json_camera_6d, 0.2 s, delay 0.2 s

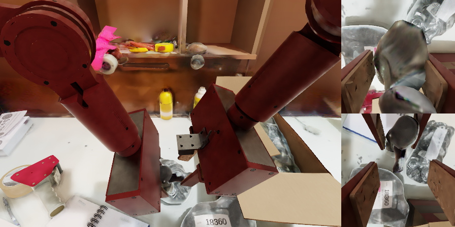R 31 101 299, -41 67 62, -7 -70 71, 42. L -20 140 326, 27 68 68, -7 -70 72, 36. Base. Camera 535, 1 -84 -54
{"right": {"position": [0.031, 0.101, 0.299], "rotation": [-0.909, -0.253, -0.332, -0.066, -0.699, 0.712], "gripper": 0.042}, "left": {"position": [-0.020, 0.140, 0.326], "rotation": [-0.959, 0.241, 0.146, -0.066, -0.695, 0.716], "gripper": 0.036}, "base": [0.000, 0.000, 0.000]}

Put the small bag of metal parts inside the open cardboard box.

{"right": {"position": [0.022, 0.126, 0.320], "rotation": [-0.908, -0.256, -0.333, -0.070, -0.690, 0.720], "gripper": 0.000}, "left": {"position": [-0.021, 0.139, 0.328], "rotation": [-0.959, 0.246, 0.139, -0.076, -0.697, 0.713], "gripper": 0.000}, "base": [0.000, 0.000, 0.000]}
